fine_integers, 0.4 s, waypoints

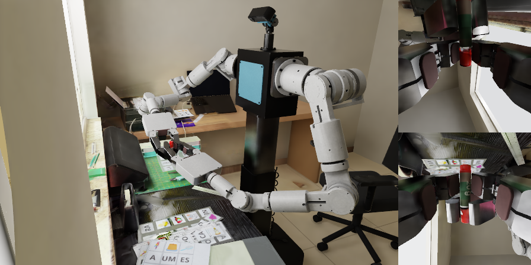R 471 -10 164, -4 90 -44, -100 -3 2, 24. L 475 -26 218, 34 -92 18, 94 35 3, 25. Camera 752 1148 711, -32 -88 -34, -94 34 0
47062,-1032,16411,-15566,15273,9981,2396,47540,-2580,21818,8539,11894,-9826,2476

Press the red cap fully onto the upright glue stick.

46961,-820,16559,-15419,15374,9891,2365,47592,-2530,21749,8591,11820,-9762,2682
